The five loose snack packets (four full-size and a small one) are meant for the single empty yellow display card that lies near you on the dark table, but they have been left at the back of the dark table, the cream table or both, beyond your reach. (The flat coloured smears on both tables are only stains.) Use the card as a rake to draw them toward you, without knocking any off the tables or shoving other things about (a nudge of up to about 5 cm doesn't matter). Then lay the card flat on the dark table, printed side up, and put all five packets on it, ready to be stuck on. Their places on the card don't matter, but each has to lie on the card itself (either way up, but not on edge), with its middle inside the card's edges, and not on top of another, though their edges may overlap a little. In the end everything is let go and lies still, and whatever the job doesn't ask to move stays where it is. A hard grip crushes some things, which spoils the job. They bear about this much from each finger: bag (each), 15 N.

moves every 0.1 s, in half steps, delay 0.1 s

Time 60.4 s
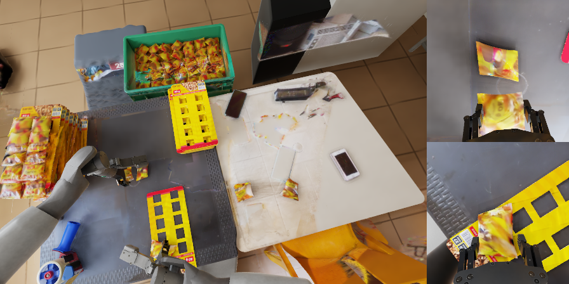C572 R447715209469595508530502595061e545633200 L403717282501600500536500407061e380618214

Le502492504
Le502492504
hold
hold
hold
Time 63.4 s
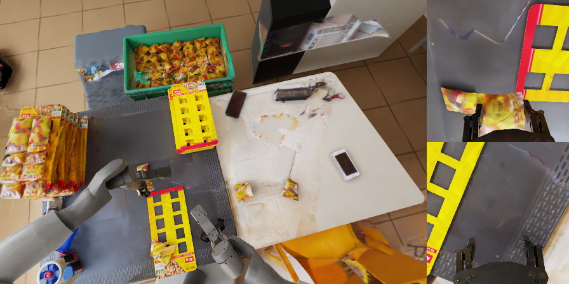C572 R495715233480595522576501564071e577621186 L427716271500600501536500407061e382620215

R572502536500524500500 L564500468
R547502523500516500500 L541502480
R547500523500514498500e515506479 L541502480
R560500526500518498500e517506475 L551500475
R574504532500524498500 L564500468e527492516
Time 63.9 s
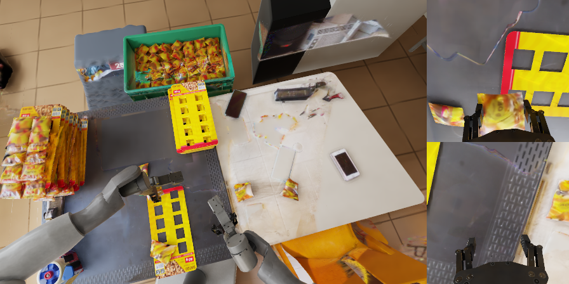C572 R508714240484595525585501552071e581620182 L439716266500600501536501407061e386623216

R547504519498516500500 L541502478e519482515
R547502521500516500500 L523500489
R560502524500520500500 L531502484
R574504530498522498500 L541502481
R547504519498514498500 L523500491
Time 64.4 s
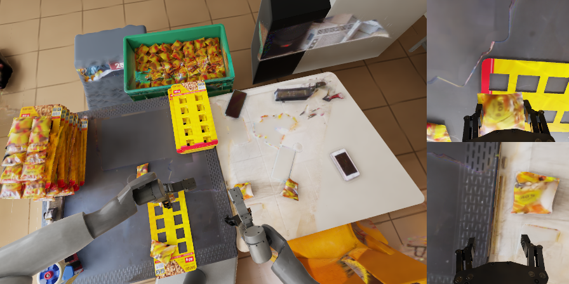C572 R523715247488596527593501537071e584619178 L451716260501600500536499407061e392620220

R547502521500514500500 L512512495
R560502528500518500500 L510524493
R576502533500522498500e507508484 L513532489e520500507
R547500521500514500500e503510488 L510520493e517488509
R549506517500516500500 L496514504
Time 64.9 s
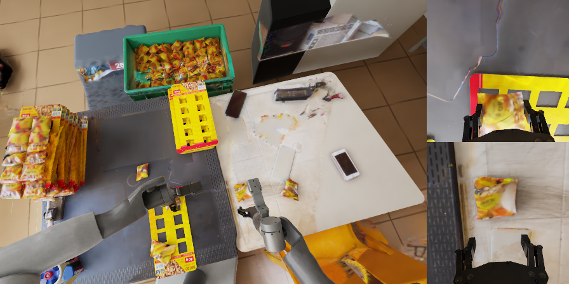C572 R535715253492596528597501524071e586619176 L456720258502600499536499407061e396620221

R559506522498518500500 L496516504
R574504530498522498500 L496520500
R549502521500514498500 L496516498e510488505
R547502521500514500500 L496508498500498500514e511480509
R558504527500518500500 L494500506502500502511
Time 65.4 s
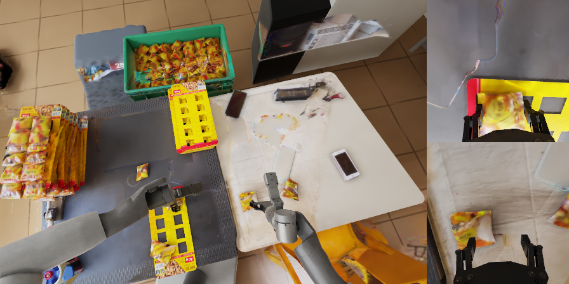C572 R549716259497596528600501509071e586619176 L456724258501600500536499407062e399619222

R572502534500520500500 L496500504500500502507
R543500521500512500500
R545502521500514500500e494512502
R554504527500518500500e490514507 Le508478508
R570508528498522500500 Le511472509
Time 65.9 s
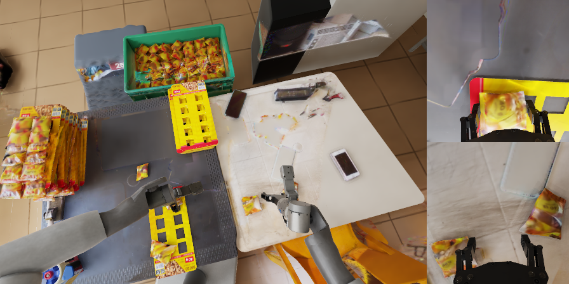C572 R562716266501596528600501495071e585620177 L456724258501600500536499407071e399617223

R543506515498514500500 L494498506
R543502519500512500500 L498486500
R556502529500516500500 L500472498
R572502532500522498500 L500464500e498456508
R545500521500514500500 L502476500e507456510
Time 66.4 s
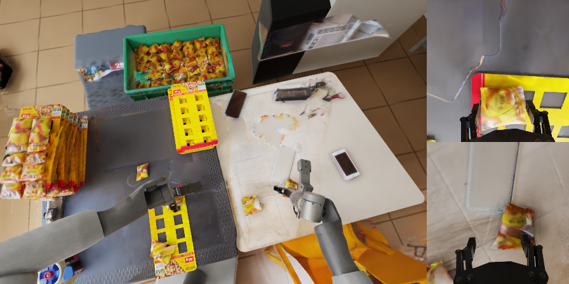C572 R577718272505596527598500480071e581621181 L455721258500600500536500407071e400613224

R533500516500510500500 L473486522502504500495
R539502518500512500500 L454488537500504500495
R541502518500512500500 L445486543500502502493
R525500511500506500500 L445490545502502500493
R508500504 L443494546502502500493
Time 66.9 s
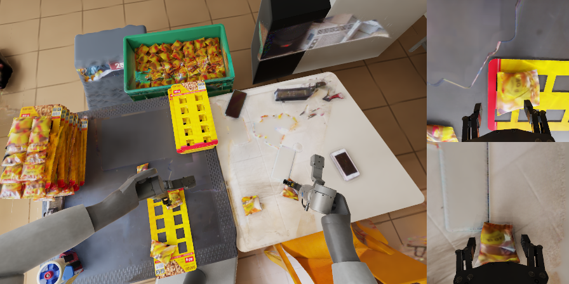C572 R586718276507596526596501470071e578622185 L449717264501600500533499406065e399605225

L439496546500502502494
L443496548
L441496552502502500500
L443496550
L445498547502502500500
